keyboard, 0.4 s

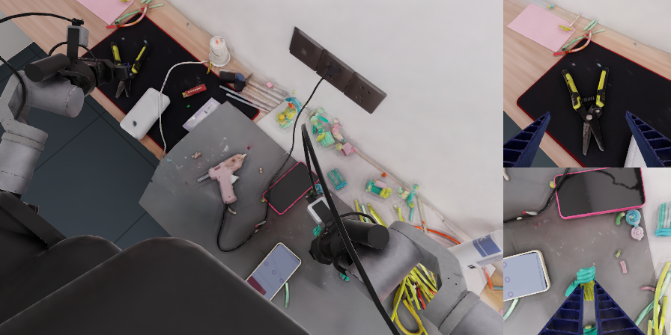R 171 783 86, -19 94 28, 82 0 57, 14. L -398 752 555, 8 62 78, 99 0 -11, 103. Camera 847, 0 95 31, 100 0 0

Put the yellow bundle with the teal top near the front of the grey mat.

R> d44 f20 s16 x14
